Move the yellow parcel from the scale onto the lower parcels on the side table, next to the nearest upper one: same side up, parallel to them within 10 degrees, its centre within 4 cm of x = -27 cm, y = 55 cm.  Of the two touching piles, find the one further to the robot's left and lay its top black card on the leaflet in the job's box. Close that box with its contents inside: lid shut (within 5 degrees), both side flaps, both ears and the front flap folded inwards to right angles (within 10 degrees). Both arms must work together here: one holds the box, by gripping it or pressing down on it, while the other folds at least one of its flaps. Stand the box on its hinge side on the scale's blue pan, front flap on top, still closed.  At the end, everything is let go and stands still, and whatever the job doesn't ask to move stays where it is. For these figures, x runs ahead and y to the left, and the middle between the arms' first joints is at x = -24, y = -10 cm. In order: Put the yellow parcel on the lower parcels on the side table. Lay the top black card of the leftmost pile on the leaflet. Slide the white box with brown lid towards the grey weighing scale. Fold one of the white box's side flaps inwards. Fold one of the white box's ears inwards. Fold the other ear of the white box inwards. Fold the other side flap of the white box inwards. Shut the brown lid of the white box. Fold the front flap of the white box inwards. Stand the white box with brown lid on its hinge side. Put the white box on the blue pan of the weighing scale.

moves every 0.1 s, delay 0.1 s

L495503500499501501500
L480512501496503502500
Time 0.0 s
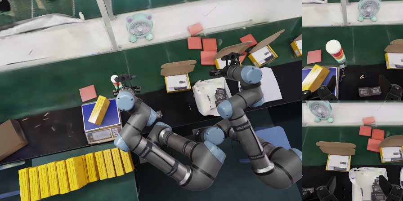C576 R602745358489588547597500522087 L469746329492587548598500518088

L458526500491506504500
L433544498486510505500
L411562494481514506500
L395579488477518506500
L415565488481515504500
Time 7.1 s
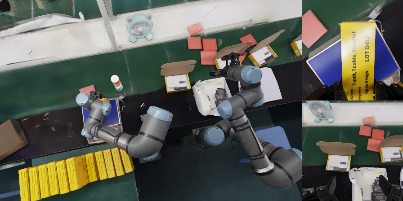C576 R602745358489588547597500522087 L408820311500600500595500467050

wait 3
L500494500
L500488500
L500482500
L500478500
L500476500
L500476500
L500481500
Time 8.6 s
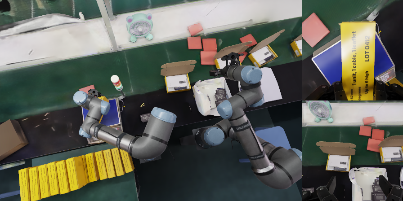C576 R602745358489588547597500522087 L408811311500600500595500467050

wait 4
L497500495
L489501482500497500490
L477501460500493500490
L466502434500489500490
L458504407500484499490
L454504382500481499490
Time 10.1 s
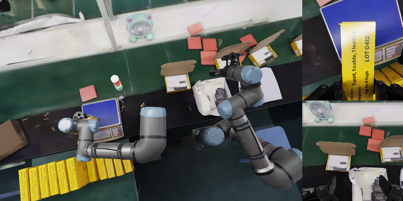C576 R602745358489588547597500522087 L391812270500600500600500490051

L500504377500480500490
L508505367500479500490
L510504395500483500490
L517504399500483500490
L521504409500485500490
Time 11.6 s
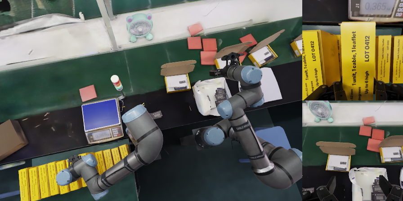C576 R602745358489588547597500522087 L397814210501600501597499525051

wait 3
R493504503500498500500
R474515512498492498500
R443533523496484496500
R405556532494473494500
R415551527495476494500
R386571524494468493500
R412556515495475494500
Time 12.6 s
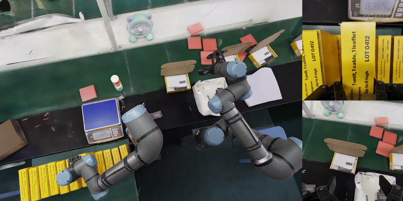C576 R582757365484590540591497541087 L397814210501600501597499525051

R382580506494466492500
R408564501495473494500
R378591487494463492500
R405573486495471494500
R379601465494461491500
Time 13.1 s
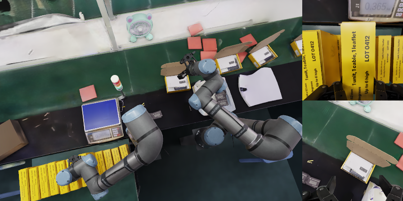C576 R550779367480594529573495568087 L397814210501600501597499525051

R408580469495470493500
R388607444494461491500
R416583453496470493500
R404608427495461491500
R429584440496470493500
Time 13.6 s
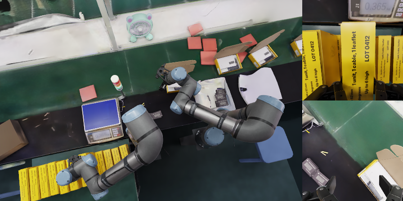C576 R520806355479596517544494590087 L397814210501600501597499525051

R424605416495462491500
R446580433496471493500
R446597413496465492500
R463573433497473494500
R465585418497469493500
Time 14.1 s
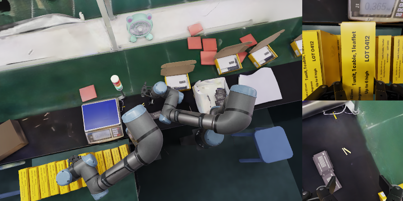C576 R500833332483598506511496599087 L397814210501600501597499525051

R473587413497468493500
R481569430497474494500
R487564433497476494500
R493549449498481495500
R497534464499487497500
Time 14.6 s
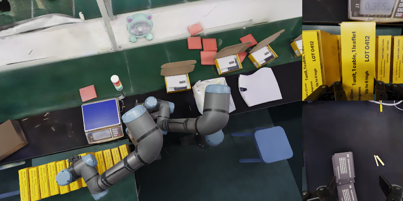C576 R494855311489599499483499598087 L397814210501600501597499525051

R499521477499492498500
R500512488500496499500
R500506494
R500503497
R500502498
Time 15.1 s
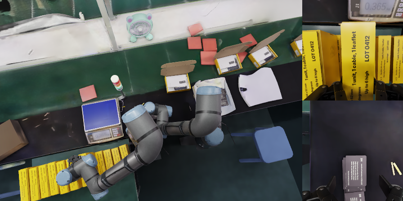C576 R493860306491600498476500597087 L397814210501600501597499525051

hold
hold
hold
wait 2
R500505501500500499476 L498504499
R500511501500500499476 L497507499
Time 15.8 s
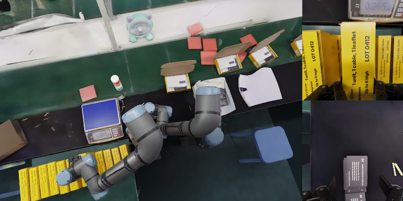C576 R493860305491600498476500597087 L397814210501600501597499525051

R500517502500500498476 L496511499
R499521502 L495514499
R499523502500500497485 L495515499
R499520502 L495513499
R499518502 L496512500
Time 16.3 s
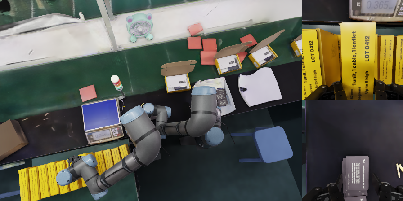C576 R493866305493600498476500597063 L396817210501600500597499525051

R500515501 L497512500
R500511501 L498512500
R500509501 L499512500
R499505501 L499509500
R500503501 L500506501
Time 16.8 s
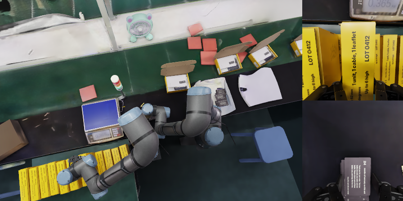C576 R493870305494600498476500597063 L395820209501600500597499525051

R500502501501501500460 L500504501500500500517
R499501501501501500460 L500502501500500500517
R500500501500500500460 L500502501500500500517
L500501501500500500517
R500500500500500500460 L500501500500500500517
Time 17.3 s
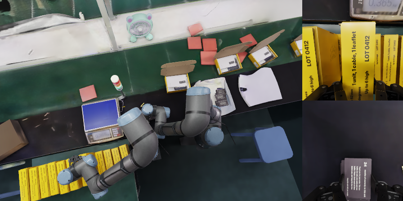C576 R493870306494600499477500597052 L395821209500600500597499525063

R501497499500500500460 L500501500500500500505
R501497499500500500460
R501497499500500500460
R501498499
R500498499
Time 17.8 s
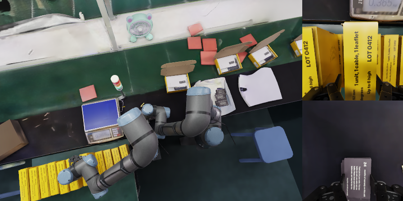C576 R493870306494600499477500597052 L395821210500600500597499525067

hold
hold
hold
R500494500 L500493500
R500489500 L500487500
R500485500 L500482500
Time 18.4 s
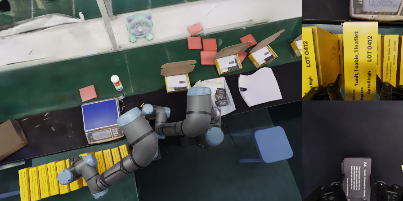C576 R493869305494600499477500597052 L395821210501600500597499525067

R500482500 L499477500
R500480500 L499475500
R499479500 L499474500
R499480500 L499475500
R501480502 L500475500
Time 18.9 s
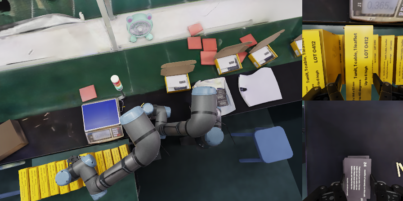C576 R494863305494600499477500597052 L395814210501600501597499525067

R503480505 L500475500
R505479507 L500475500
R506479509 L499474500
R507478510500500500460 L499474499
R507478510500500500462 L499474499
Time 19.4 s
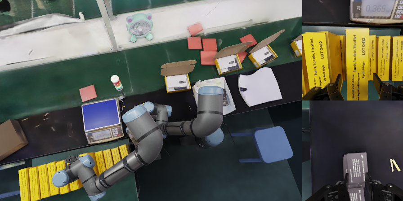C576 R495857307494600499476500597031 L395807210501600501597499525067

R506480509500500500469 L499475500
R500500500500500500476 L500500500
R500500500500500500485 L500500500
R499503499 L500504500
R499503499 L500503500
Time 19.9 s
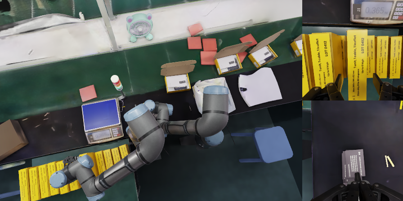C576 R496854308494600499476500597000 L395804210500600500597499525067

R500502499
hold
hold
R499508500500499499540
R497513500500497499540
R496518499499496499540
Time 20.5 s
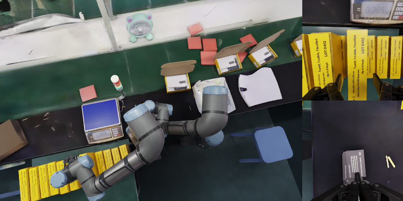C576 R496854308495600499476500597000 L395804210500600500597499525067

R494520499499495499540
R494520499499495499540
R494519499499495499539
R495517499500496499524
R496515500500496499524
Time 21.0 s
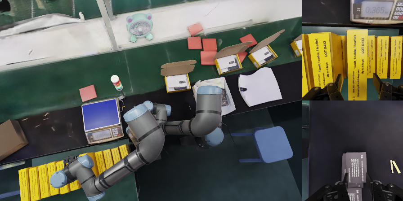C576 R495861307496600498471501596045 L395804209500600500597499525067

R497514500500497499518
R497513500500498499507
R498512500
R498511500
R498510500
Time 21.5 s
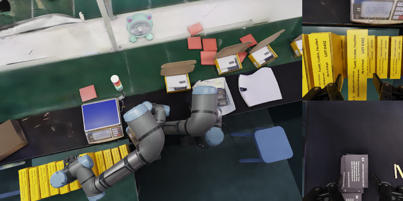C576 R494865307497600498469501595063 L395804209500600500597499525067

R498509500
R498508500500499500500
R498507500
R499507500
R499506500
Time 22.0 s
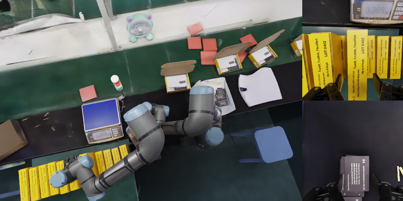C576 R494867307498600498469501595064 L395804209500600500597499525067

R499506500
R499505500
R499504500
R499504500
R499504500
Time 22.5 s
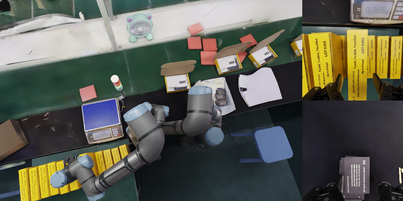C576 R494869307498600498468501595064 L395804209500600500597499525067

R499504500
R499504500
R499504500
R499504500
R500503500
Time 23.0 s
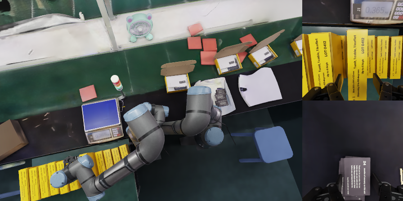C576 R493870307498600498468501595064 L395804209500600500597499525067

R500503500
R500504500
R500503500
R500503500
R500502500500499500460
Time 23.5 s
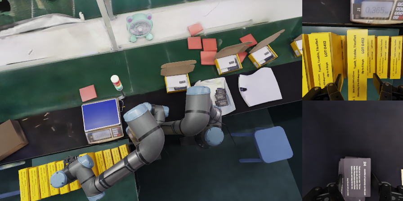C576 R493871307497600498468501595064 L395804209500600500597499525067

R500501500500499500460
R500501500500499500460
hold
R501498501500500500460
R500500500500500500460
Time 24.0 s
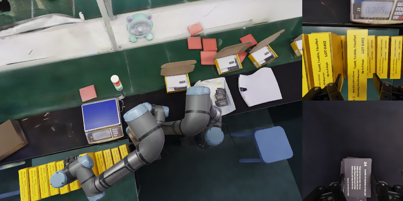C576 R493870306497600497468502595054 L395804209500600500597499525067

R500500500500500500460
R499500500500500500460
R499500500500500500460
R499494500
R499488500
R499482500
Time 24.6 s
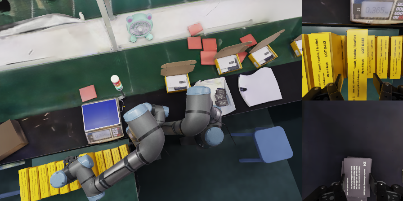C576 R494870306498600497467502595052 L395804209500600500597499525067

R499478500
R499475500
R500475502
R501474503
R502474504
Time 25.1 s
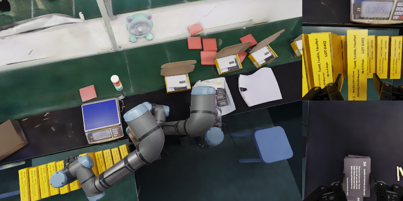C576 R494863306498600497467502595051 L395804209500600500597499525067

R503474505
R504475506
R504475506
R503480505
R502486504
